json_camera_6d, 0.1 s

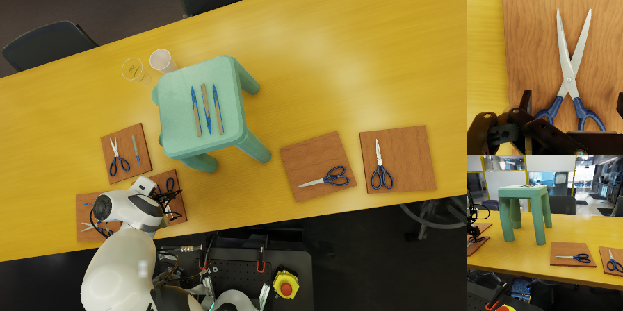R -280 176 1011, 21 11 97, -94 29 17, 84. Camera 965, -22 -11 -97
{"arm": {"position": [-0.280, 0.176, 1.011], "rotation": [0.266, 0.949, -0.171, -0.940, 0.295, 0.170], "gripper": 0.084}}

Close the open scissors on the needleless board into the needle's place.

{"arm": {"position": [-0.277, 0.176, 1.009], "rotation": [0.267, 0.948, -0.174, -0.938, 0.297, 0.181], "gripper": 0.084}}
